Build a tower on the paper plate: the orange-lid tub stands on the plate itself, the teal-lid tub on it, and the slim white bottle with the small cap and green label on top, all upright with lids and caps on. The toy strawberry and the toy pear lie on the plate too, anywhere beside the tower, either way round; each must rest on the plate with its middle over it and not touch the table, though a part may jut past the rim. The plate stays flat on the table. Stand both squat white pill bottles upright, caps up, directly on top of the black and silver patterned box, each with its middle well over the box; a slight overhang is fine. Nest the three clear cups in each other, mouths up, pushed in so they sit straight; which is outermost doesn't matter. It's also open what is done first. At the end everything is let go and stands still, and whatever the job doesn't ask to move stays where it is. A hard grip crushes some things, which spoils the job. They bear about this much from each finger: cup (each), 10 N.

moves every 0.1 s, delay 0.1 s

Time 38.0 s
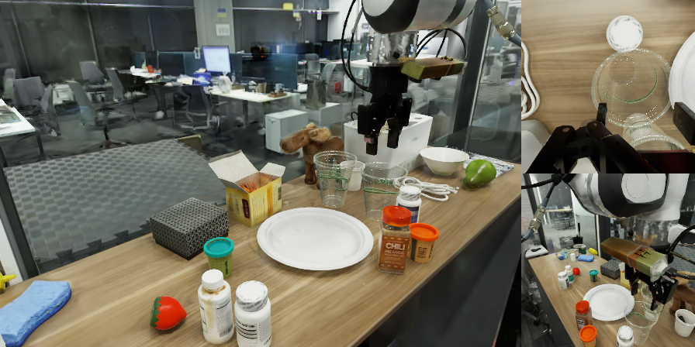C521 R556557418501600497420499440062e603441322

R504499496503503501500
R504499496503503501500
R504499496503503500500
R504499496503503500500
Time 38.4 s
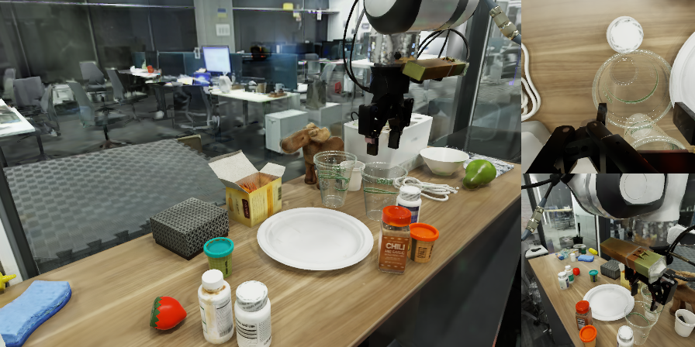C521 R556557418500600498419499441062e603441321

R502499497
R501499498
hold
hold
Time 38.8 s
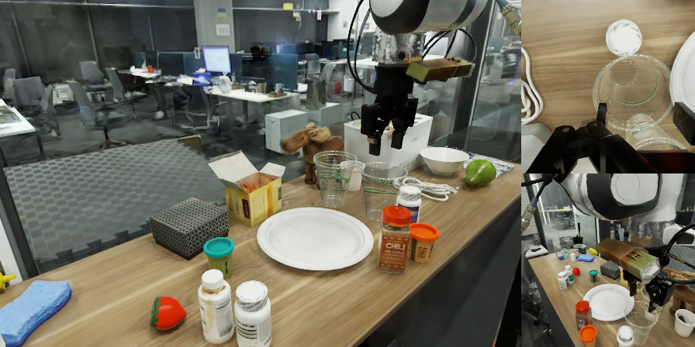C521 R557557417500600500418500443062e604440319

R501501502
R501501503
R501501502
R500501502
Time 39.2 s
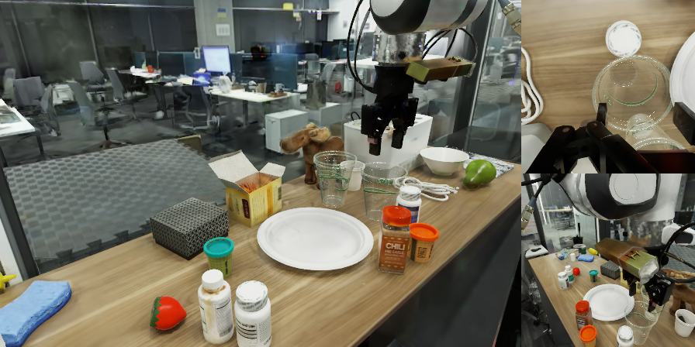C521 R557557417500600500418500443062e604440319

R500501502
R499501502
R499501502
R498514502
R497524502
R497532501
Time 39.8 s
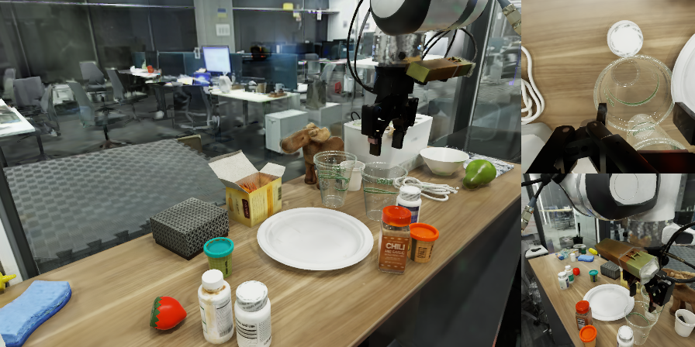C521 R557558417500600501418501443062e603440320

R497530501
R498527501
R498521501
R498518501
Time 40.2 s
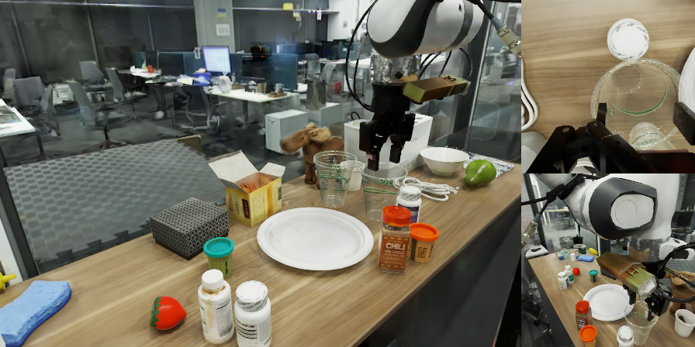C521 R557566417501600500418501443062e602442323

R498513500
R498512500
R498511499
R498511499
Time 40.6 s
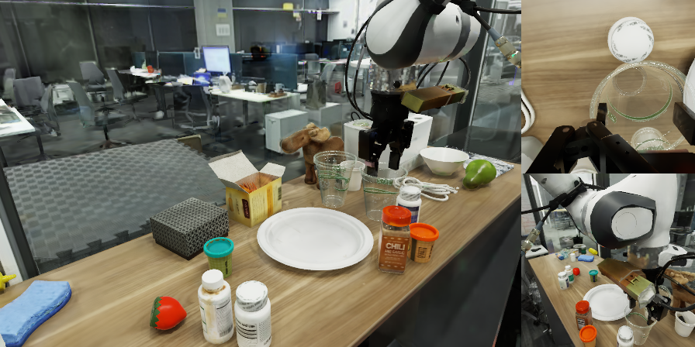C521 R557569418501600501418501443062e601443324

R498511499
R498511499
R498509499
R498508498
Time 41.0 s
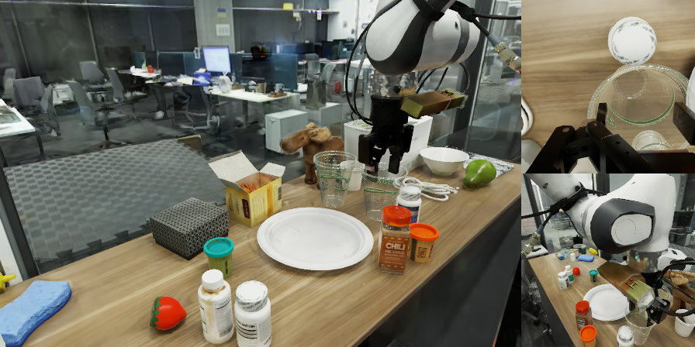C521 R557571418501600501418502443062e600444325

R498507498
R498507498
R499507498
R499507498
R499507498
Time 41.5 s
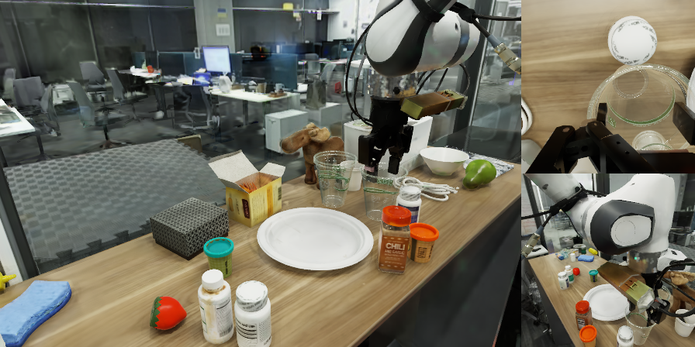C521 R557572418501600501418502442062e600444325

R499506498
R499506498
R499506498
R499505499
R499505499
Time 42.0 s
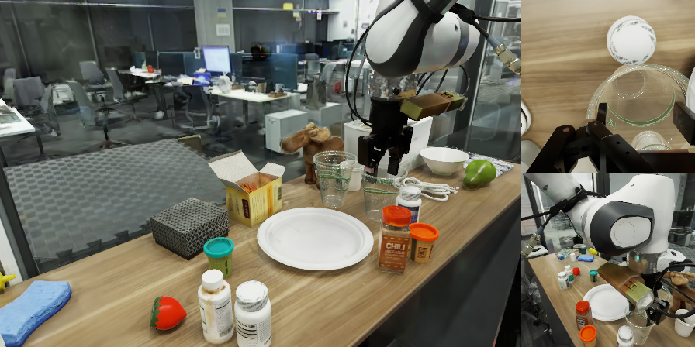C521 R556572418501600501418501443062e600444325

R499505499
R499505499
R499505499
R499505499
R499505499
R499505499
R499505499
R498499500
R497493502
R496482503
R495471504
R496465502
R498460500
R499446497
R501434495
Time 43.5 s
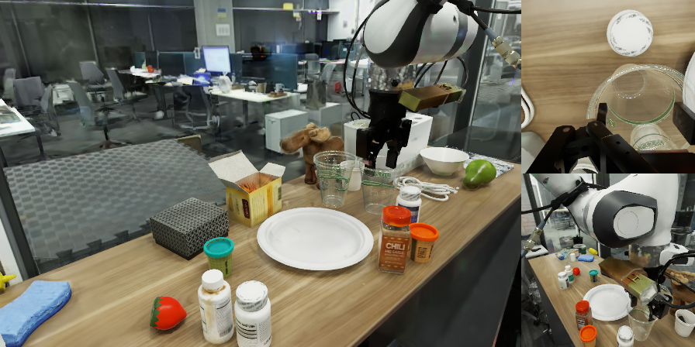C521 R556567419501600501418501443062e601443324

R501419494
R502410493
R502428494
R493433502
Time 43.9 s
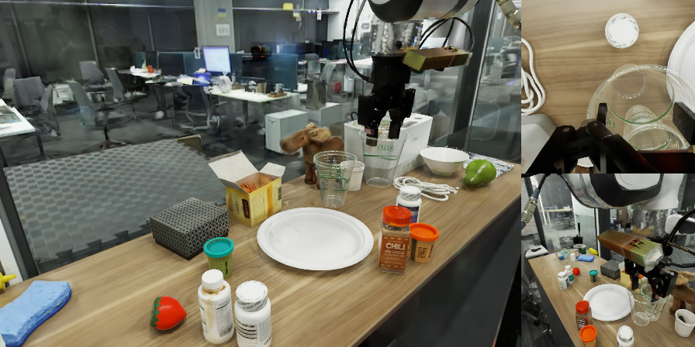C521 R555547418499600501418500443062e604439318

R483438512
R472453521
R465467528
R462482532
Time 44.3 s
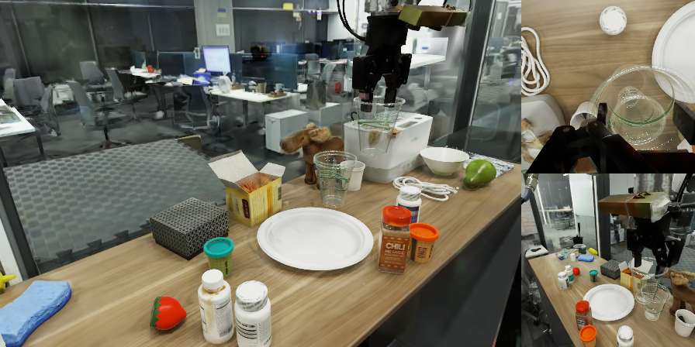C521 R550534421499600501418500443062e605438316

R471491527
R475499526
R479500523
R482499520
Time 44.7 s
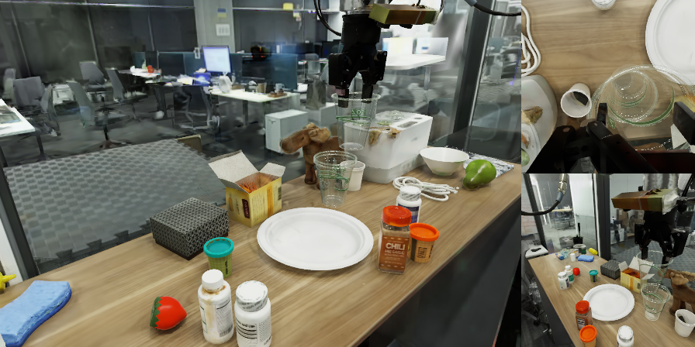C521 R541536428499600501418500443062e599444324

R485496515
R488495512
R490494509
R492493507
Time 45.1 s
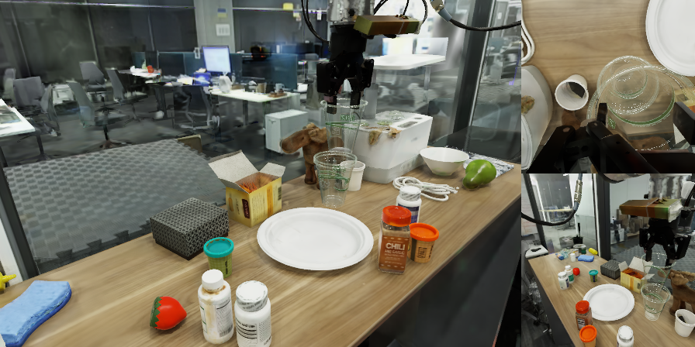C521 R537539432500600501418500443062e596448328

R493493506
R495492505
R495493504
R496493504
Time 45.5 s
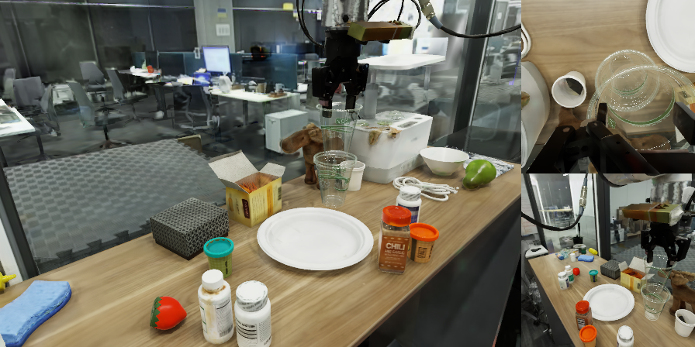C521 R535541433500600501418501443062e594450330

R496492504
R497490503
R497488502
R498486501
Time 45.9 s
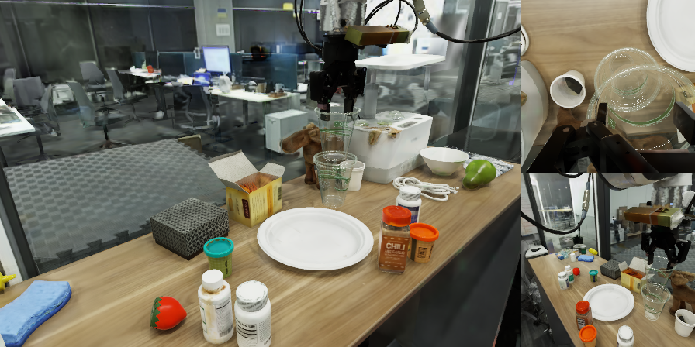C521 R534543434500600501418501443062e593451331

R498486501
R499486501
R499488500
R500492500
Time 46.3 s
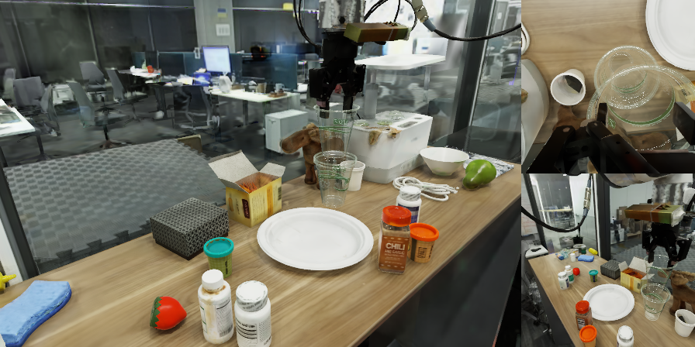C521 R534541435500600501418501443062e593451331

R500496499
hold
hold
hold
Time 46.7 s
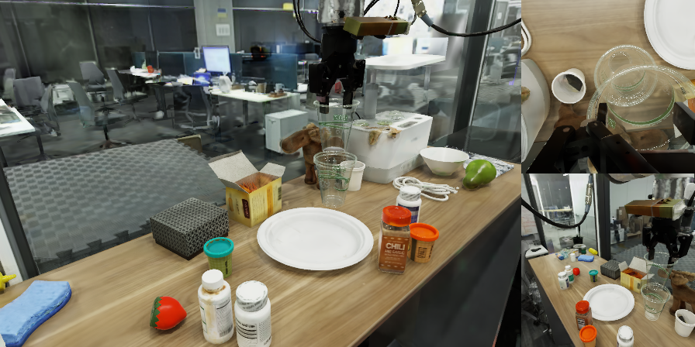C521 R534539434501600500418501443062e593451331

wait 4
R501515501
R502530501
R502543501
R501551502
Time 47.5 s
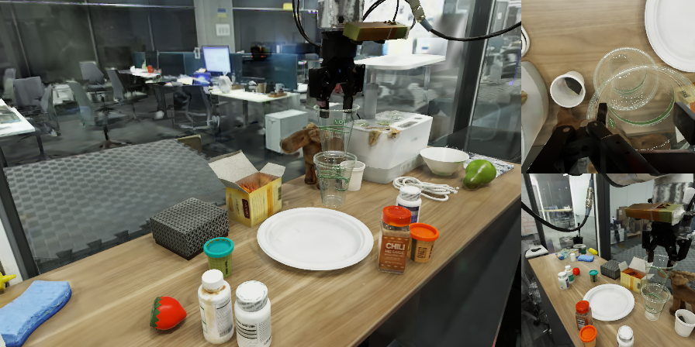C521 R534544434501600499418501443062e592453332

R501550502
R501544502
R501535501
R501521501
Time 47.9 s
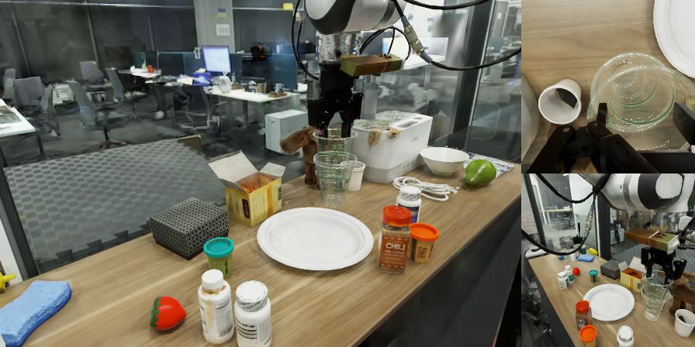C521 R534559435502600499418501443062e591456335

R501516501
R501513500
R501513500
R501511500
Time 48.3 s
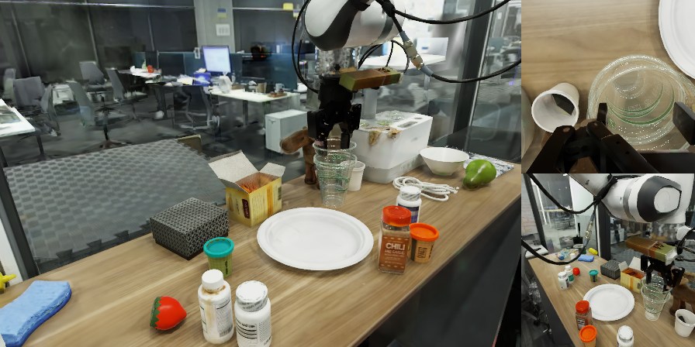C521 R534563435502600499418501443062e590458336

R501511500
R501511500
R502510500
R502509499
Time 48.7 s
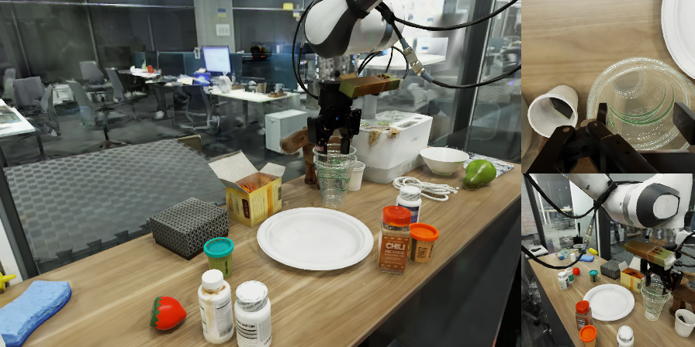C521 R534566435502600499418501443062e589459337

R502509499
R502507499
R502506499
R502504499
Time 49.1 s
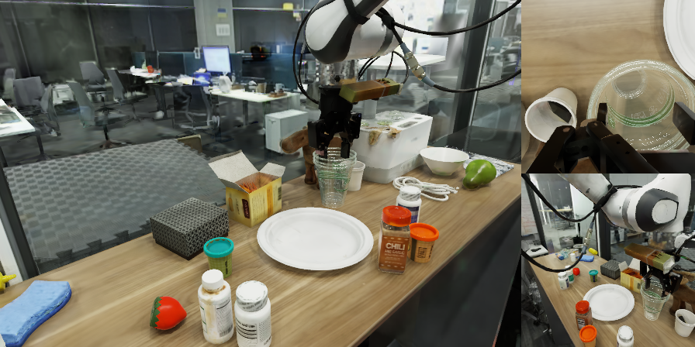C521 R534568434502600499418501443062e589459337

R502503499
R501503499
R501502499
R501502499
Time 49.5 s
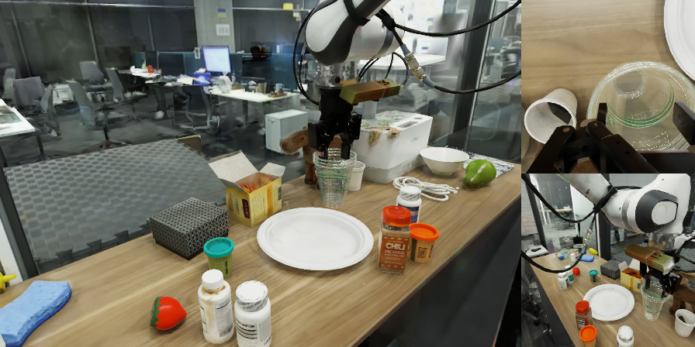C521 R534568434502600499418501443062e589459337

R502502499
R503502497
R503502497
R502502497
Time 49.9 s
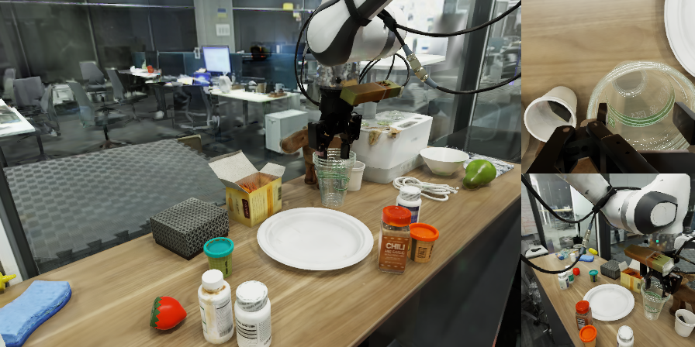C521 R534568435500600501418501443062e590458337

R502502497
R502502498
R501501499
hold
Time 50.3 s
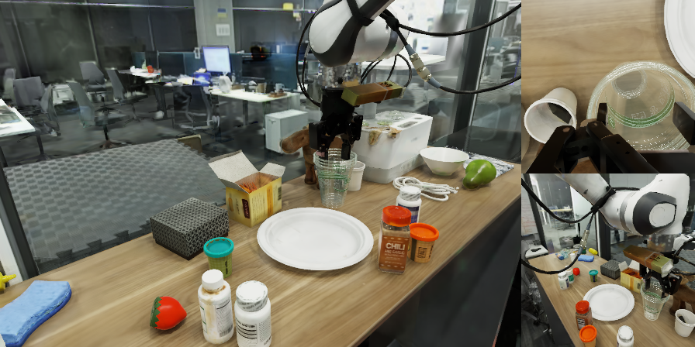C521 R535569434500600501418501443062e590458336

hold
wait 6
R501501499499500500494
R501501499499500500494
hold
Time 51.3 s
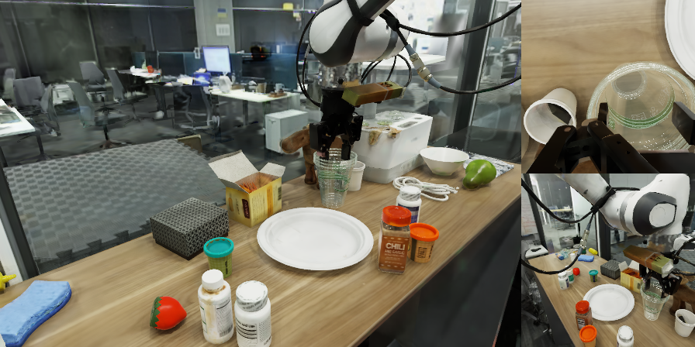C521 R535569434501600500418500443058e590458337

R497497503
R496494504
R495493504
R496493504
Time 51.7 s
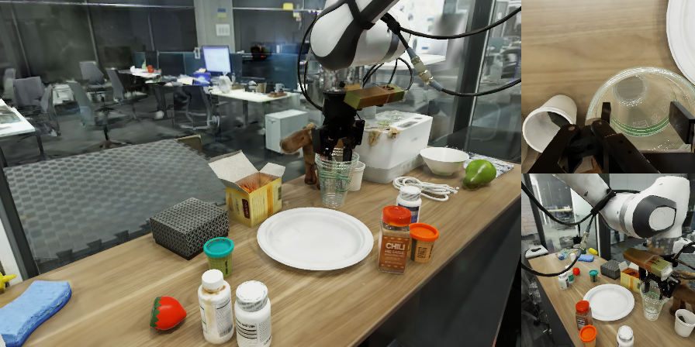C521 R536570433501600499418500443055e590458337

R497494504
R498496503
R500498501
R500500500
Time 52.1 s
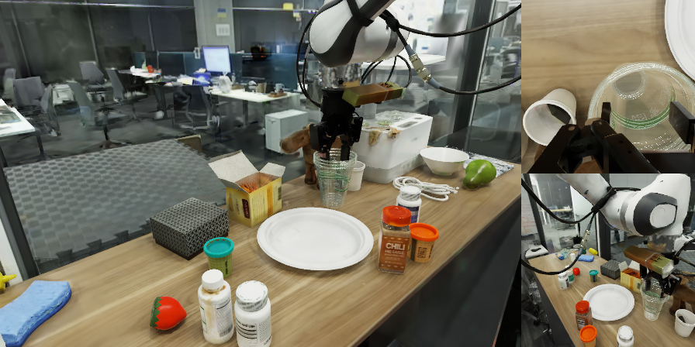C521 R535569434500600500418500443055e590458337

R500500500
hold
hold
hold
R501490500502500501500
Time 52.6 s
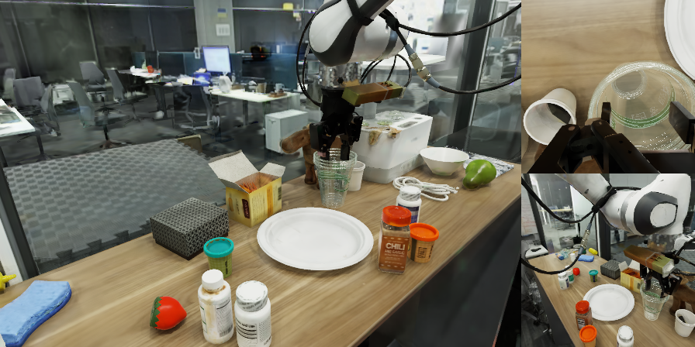C521 R535568434500600500418500443055e591457336

R501479499504500502500
R512468489506500503500
R524460478507500504500
R536468467507500504513
R544478459507500504513
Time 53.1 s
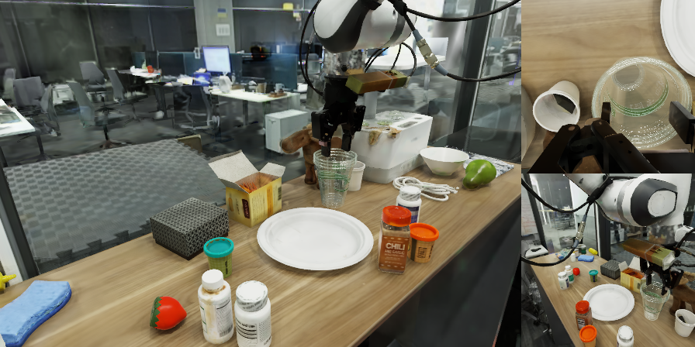C521 R537560433497600504418500443058e594452332

R547488455506500504510
R538495462505500503500
R536501461505499503500
R536504462506499503500
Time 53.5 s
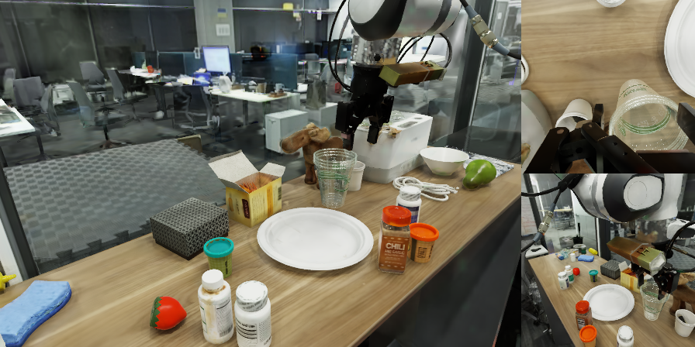C521 R548557424495600508418500443068e601442322

R538506461506500504500
R533504466505500503500
R530503469506500503500
R526503472506500504500
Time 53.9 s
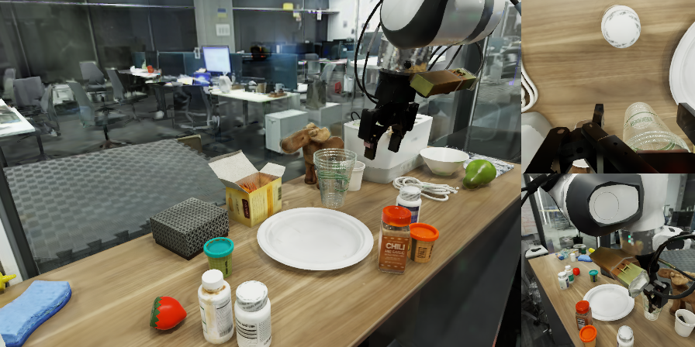C521 R556559417493599510418500443068e606438316

R523504475506499504500
R520503478506499503500
R518502482506499503500
R515501485506500503500
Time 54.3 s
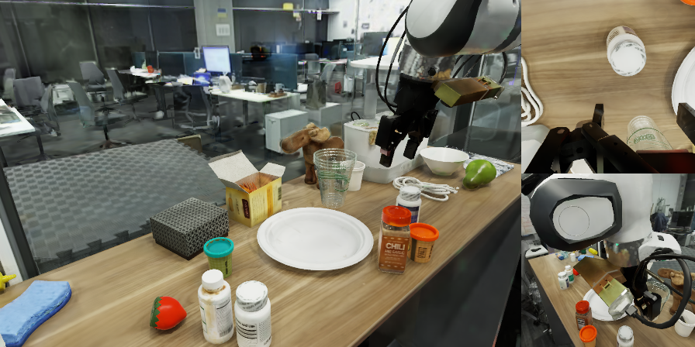C521 R562561411490599514418500443068e609435311

R513501487506500503500
R512501488505500503500
R511500489505500503500
R511500490505500502500
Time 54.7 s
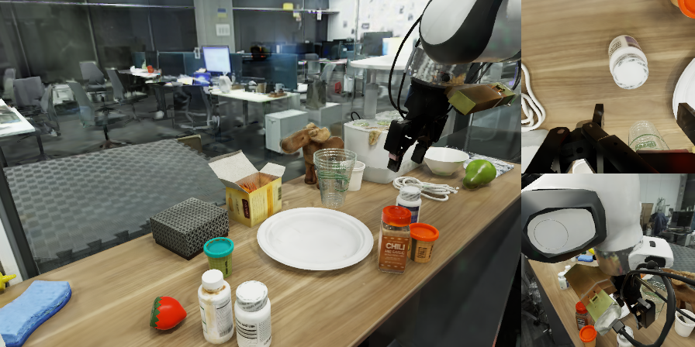C521 R564562409488598516418499443068e611434309

R511500491505499502500
R509500492505499502500
R508499493504500502500
R506498495504500501500
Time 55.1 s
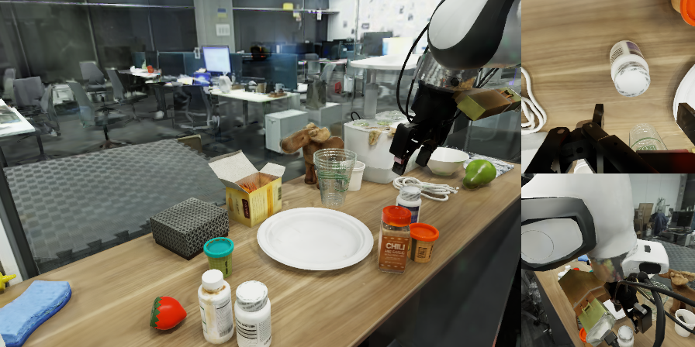C521 R565563407487598518418499443068e612434308

R505497496504500501500
R505497497503500501500
R505497496503500501500
R504497496
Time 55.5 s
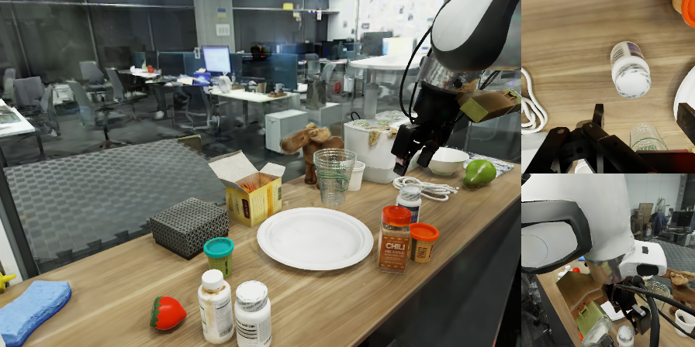C521 R566563407486597519418500443068e612433307

R503498497
R501498498
hold
hold
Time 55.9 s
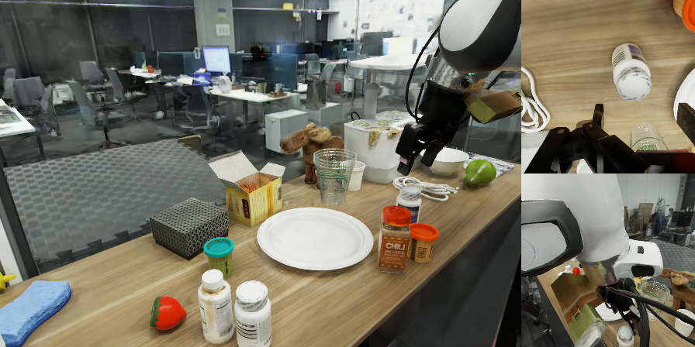C521 R567562406486597521418500443068e613433306

hold
R499501501
R499501501
R499501501
R499501501
R499501501
R499501501
R498513504
R496525507
R497536507
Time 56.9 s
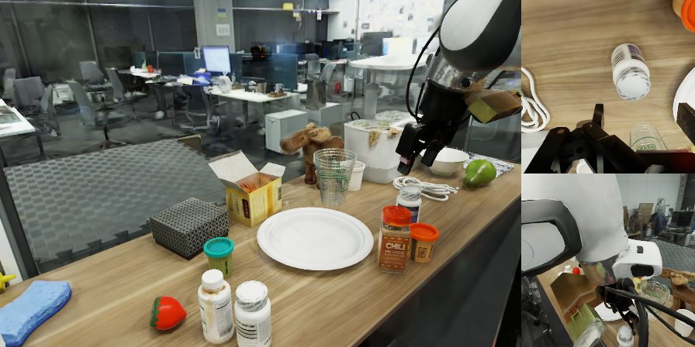C521 R567563406485597521418500443068e612433307

R497544507
R497544506
R496540505
R495532504
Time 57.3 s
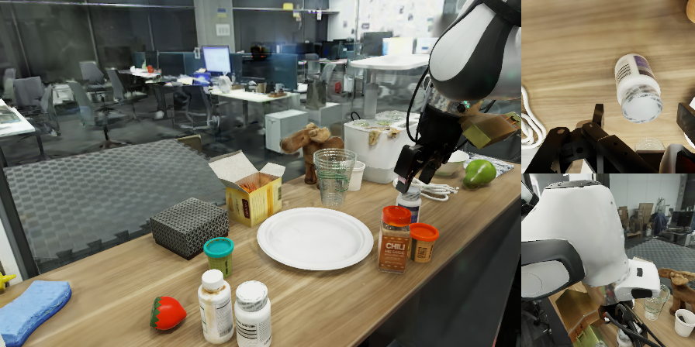C521 R568575406486597521418500443068e609436313

R495524504
R495517505
R496512505
R496508505500500501460
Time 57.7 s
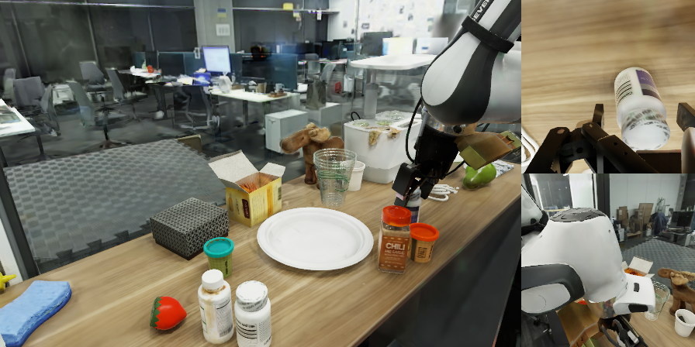C521 R567581406486597521418501443068e606438317

R496505505500500501460
R496504505500500501460
R496503505500499501460
R496503505500499500460
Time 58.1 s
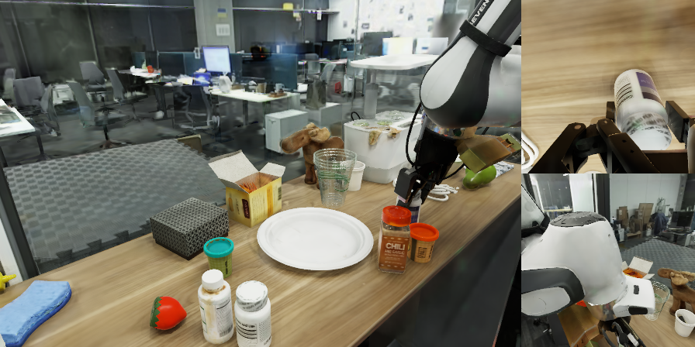C521 R567581406486597521418501443047e606439318

R497503505500500500460
R498503504500500500460
R499503502500500500460
R500503500
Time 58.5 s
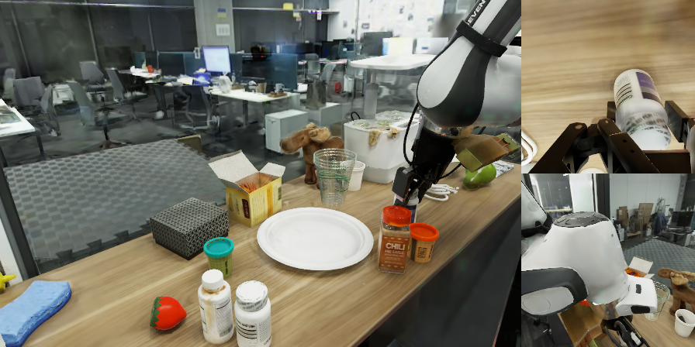C521 R566581407485597521418500442047e606439319

R500503499
R501503499
R501503498
R499493498
R498483497
R485469496
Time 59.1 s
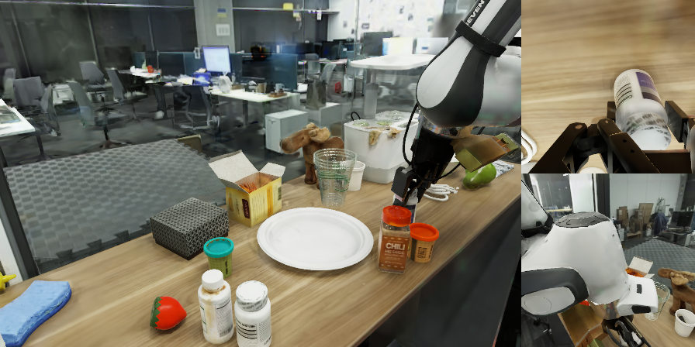C521 R566581407485597521418500442047e606439319

R473455495
R456444493
R446438492
R448444492
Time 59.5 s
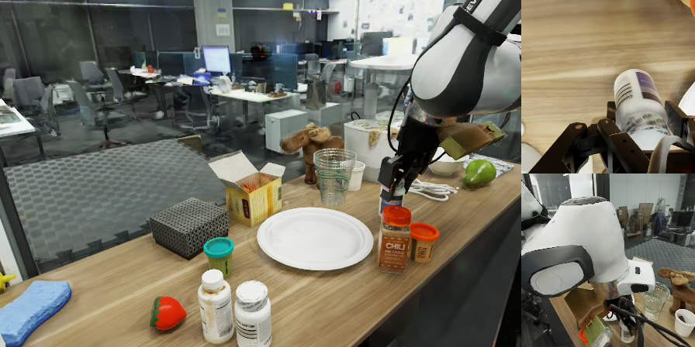C521 R557574407485597522419501441047e605438316

R454452494
R461460496499503499490
R475470498499503499490
R474472498499503499490
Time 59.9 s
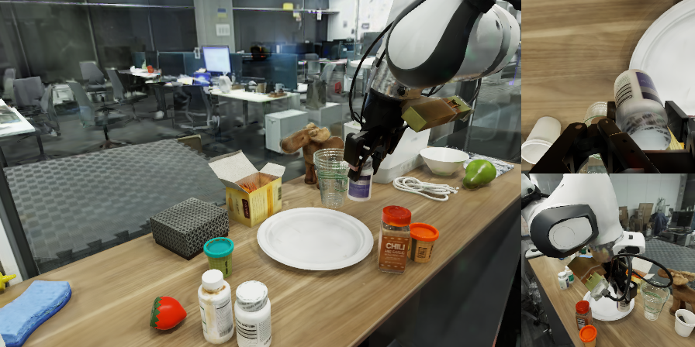C521 R541564406484596522419500441047e604437312

R471473499
R464472499
R471477499
R468478500
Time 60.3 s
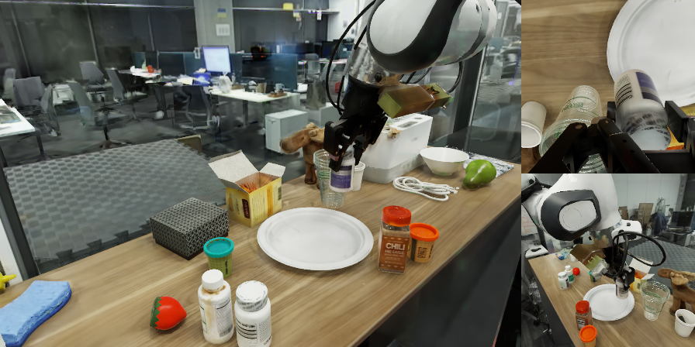C521 R531558406484596522419500441047e602437311

R465479500
R459478501
R467480501
R466480501
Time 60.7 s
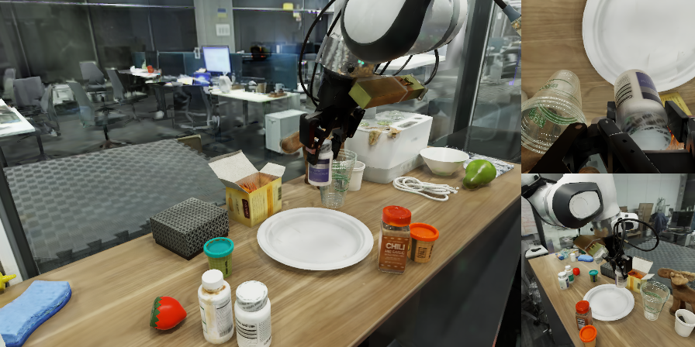C521 R519554405484596522419500441047e598438312

R464480502
R459479502
R467481501
R465482501
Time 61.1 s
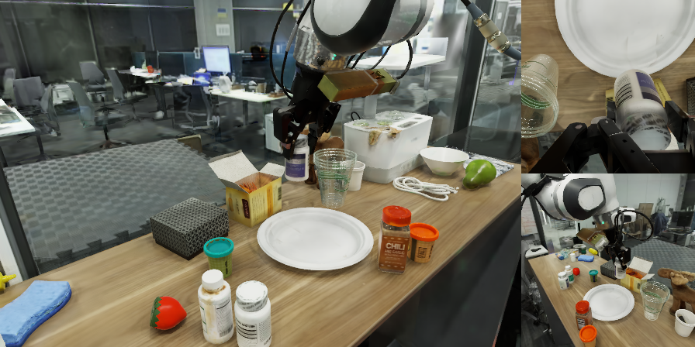C521 R507552405484596521419499441047e594441314

R464482502
R458480502
R467482502
R464482502
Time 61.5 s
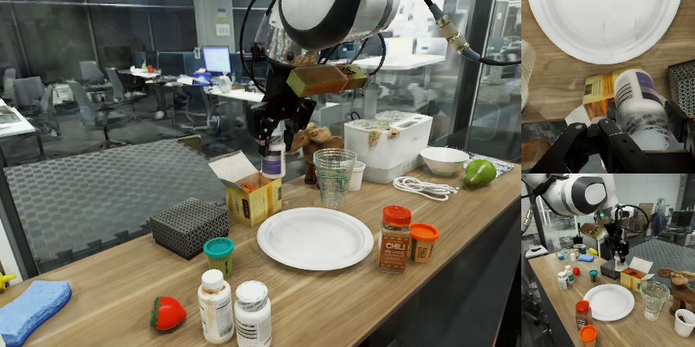C521 R496550405484596521419499441047e588444316

R462483503
R457482503
R466483502
R464485503
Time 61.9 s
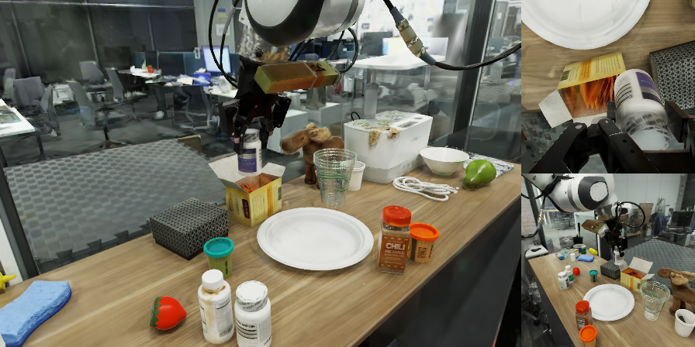C521 R486549405484597521419499441047e583448318

R462486504
R456486504
R464486504
R462490504
